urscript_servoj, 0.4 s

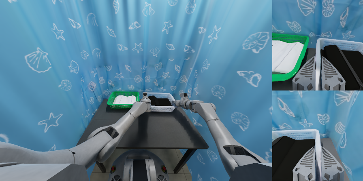R joints -59 -25 7 -91 24 -48 5, 579 -400 104, 84 1 -54, -3 -100 -6, 24. L joints 42 -7 37 -72 -39 30 44, 587 -76 104, 83 -8 -55, -3 -99 10, 26. Base. Camera -117 23 656, 86 0 -51, 0 -100 0
servoj([-1.0265, -0.4294, 0.1211, -1.5806, 0.4141, -0.8313, 0.0925]) # right
rq_move(203) # right
servoj([0.7360, -0.1139, 0.6525, -1.2562, -0.6794, 0.5310, 0.7606]) # left
rq_move(201) # left
set_base([0.000, 0.000, 0.0000])

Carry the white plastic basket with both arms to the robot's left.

servoj([-1.0302, -0.4368, 0.1475, -1.6633, 0.4361, -0.9157, 0.0759]) # right
rq_move(255) # right
servoj([0.7459, -0.1074, 0.6364, -1.3552, -0.7017, 0.6080, 0.8119]) # left
rq_move(255) # left
set_base([0.000, 0.000, 0.0001])
